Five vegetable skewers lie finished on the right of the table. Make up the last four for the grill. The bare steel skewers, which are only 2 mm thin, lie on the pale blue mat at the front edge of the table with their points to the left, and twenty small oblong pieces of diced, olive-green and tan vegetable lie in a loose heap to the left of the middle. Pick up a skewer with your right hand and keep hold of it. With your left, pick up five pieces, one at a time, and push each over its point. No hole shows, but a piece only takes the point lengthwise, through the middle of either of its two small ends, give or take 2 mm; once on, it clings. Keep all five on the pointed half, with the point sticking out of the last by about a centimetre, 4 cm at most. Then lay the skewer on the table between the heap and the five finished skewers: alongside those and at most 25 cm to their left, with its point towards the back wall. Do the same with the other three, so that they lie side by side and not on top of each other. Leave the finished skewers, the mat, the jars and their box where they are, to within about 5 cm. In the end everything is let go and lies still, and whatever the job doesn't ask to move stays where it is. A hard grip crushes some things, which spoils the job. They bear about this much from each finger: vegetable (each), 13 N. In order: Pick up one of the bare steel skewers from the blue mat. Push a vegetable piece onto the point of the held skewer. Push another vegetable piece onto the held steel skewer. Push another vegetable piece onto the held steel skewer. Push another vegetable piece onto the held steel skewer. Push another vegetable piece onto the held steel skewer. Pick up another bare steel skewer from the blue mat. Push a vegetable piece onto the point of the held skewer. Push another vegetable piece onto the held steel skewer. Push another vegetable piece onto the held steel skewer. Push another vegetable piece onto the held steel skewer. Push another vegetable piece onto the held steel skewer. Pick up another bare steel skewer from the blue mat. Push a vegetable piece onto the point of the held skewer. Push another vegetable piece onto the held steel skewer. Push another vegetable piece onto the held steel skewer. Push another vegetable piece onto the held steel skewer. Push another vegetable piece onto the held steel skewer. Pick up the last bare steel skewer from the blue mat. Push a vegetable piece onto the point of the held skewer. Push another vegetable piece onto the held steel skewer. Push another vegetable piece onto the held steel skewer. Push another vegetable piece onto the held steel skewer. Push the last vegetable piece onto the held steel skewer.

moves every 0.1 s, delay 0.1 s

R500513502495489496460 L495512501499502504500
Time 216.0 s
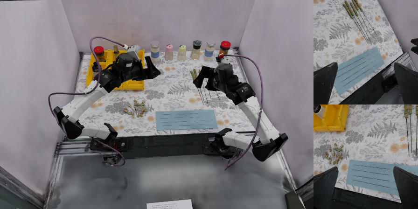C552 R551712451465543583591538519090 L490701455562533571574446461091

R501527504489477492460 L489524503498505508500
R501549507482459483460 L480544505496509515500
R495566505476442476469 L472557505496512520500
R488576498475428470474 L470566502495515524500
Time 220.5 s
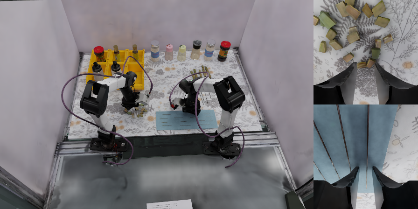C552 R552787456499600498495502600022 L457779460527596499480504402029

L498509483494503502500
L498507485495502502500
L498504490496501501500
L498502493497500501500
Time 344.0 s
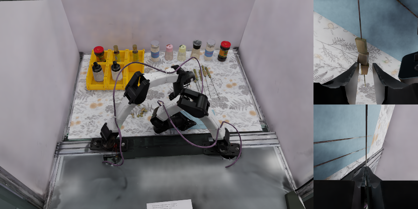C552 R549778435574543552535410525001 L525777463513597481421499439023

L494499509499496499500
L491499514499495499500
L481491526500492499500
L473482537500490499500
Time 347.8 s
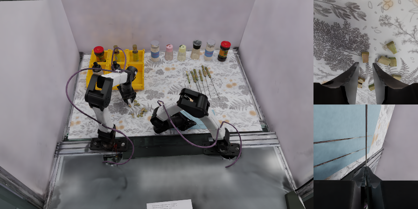C552 R549778435574543552535410525001 L453781471488597524589499546023

L502508503
L502509502
L501512501
L501512499
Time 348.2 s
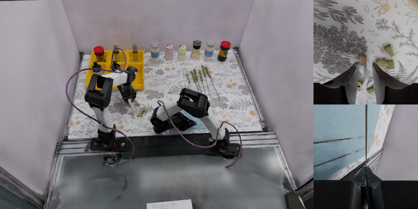C552 R549778435574543552535410525001 L453782473489596526589498546023

L500513499
L500514499
L500516496
L499516493496500501500
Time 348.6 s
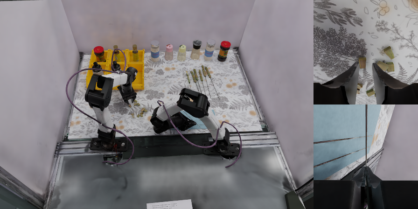C552 R549778435574543552535410525001 L453784473489596526589497546023

L499513493496501501500
L500509495496501501500
L500508497497501500500
L500508497497501500500
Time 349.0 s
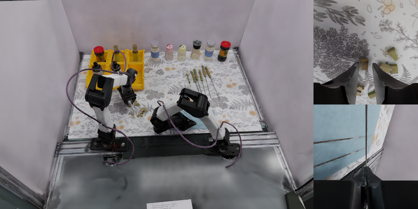C552 R549778435574543552535410525001 L453785472489596526589498546023

L500508497497501500500
L500508496497501500500
L500507496497501500500
L501505497
L501502499
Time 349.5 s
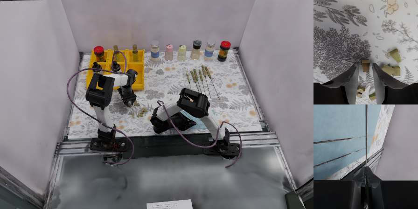C552 R549778435574543552535410525001 L453787471489596524588499547023

hold
hold
hold
L501499500500500500495
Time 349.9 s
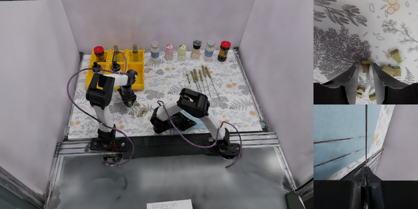C552 R549778435574543552535410525001 L453787471489597523589499546023

L500499500500500500495
L500499500500500500494
L500499500500500500494
L500499500500500500495
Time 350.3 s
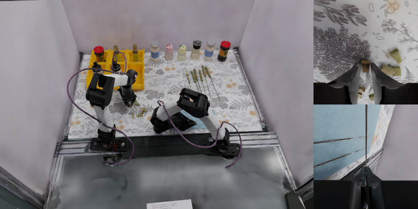C552 R549778435574543552535410525001 L453787471489597523589499546017

L500499500500500500494
hold
hold
hold
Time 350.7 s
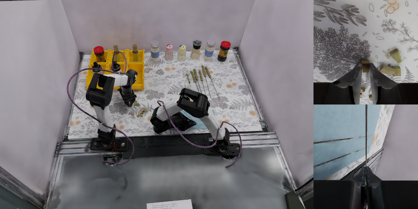C552 R549778435574543552535410525001 L453787471489597523589499546013

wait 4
L502486501500503500500
L505472501500506500500
L520471505500527500500
L537473512501546499500
L550481513501564499500
L557489511500573500500
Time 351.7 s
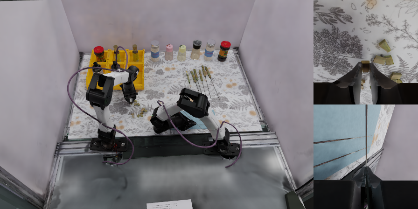C552 R549778435574543552535410525001 L455782473492597524595499533013

L556495509499577501500
L555496509499579501500
L556493509500580500500
L556492507500581499500
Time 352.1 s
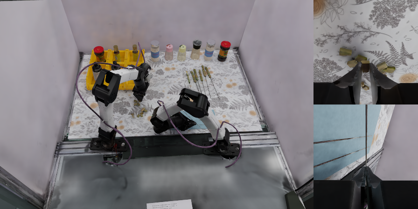C552 R549778435574543552535410525001 L473780477510597521590500456013

L556493504500581499500
L554494501500581500500
L552495500500581500500
L551495498499582500500
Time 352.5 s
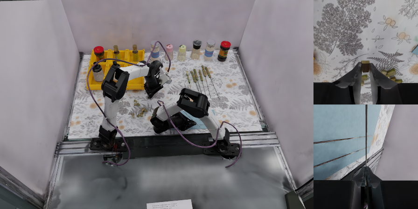C552 R549778435574543552535410525001 L488778481521597509537501407013

L548495497498580500500
L545495495498579500500
L539496489497569500500
L533497484496560501500
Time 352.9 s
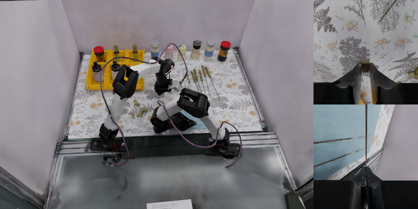C552 R549778435574543552535410525001 L503777485521598494465502406013

L526498478496543501500
L521498474496530500500
L513499476495517500500
L509498482496510499500
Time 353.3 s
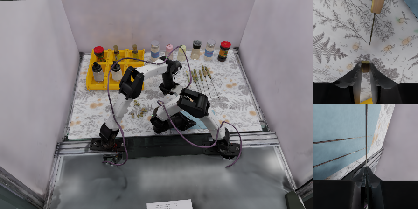C552 R549778435574543552535410525001 L511777482516598487430501428013

L507498488496505499500
L506498490497503499500
L506498491497502499500
L507498491497502499500
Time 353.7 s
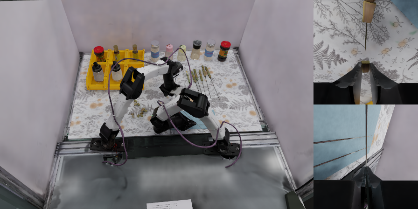C552 R549778435574543552535410525001 L511777480515598485427501432013

L506498493497502499500
L505499494
L503501495
L500502497
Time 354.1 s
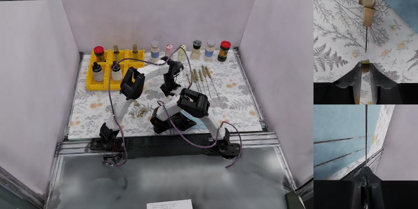C552 R549778435574543552535410525001 L513776479516597483426500433013

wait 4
L502500499
L504500496501501500500
L507500493501502500500
L509500490501503500500
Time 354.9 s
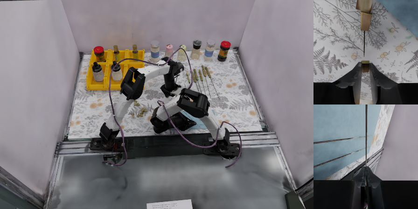C552 R549778435574543552535410525001 L513777478515597481425499433013

L512501487501504500500
L513501485501505500500
L513501484501505500500
L513500484501505500500
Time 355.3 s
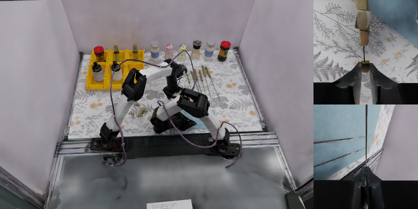C552 R549778435574543552535410525001 L516777474514597481422499437013

L509500489501503500500
L506500493
L502500498
hold
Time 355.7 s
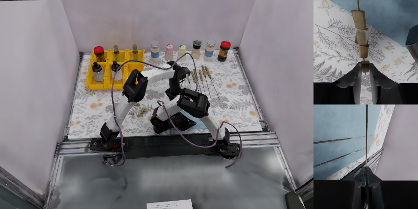C552 R549778435574543552535410525001 L520777470513597480419499441013

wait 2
L503500496501501500500
L506501492500503500500
L510501486500504500500
L513501483500505500500
L512500484500504500500
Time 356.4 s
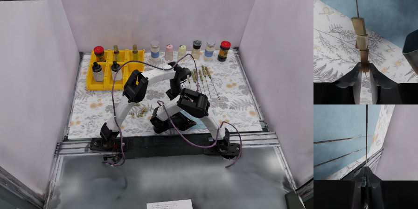C552 R549778435574543552535410525001 L521777468513597480418499442013

L511500485
L509500489499502500511
L507500492499501499511
L506500494499500499509
